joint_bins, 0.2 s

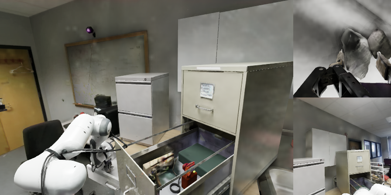R joints 24 67 7 -90 -55 164 136, 556 365 -115, 25 0 -97, 82 53 21, 60. Camera -171 -547 806, 81 53 -24, 54 -84 -4

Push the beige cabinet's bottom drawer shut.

126 110 130 111 129 126 129 176
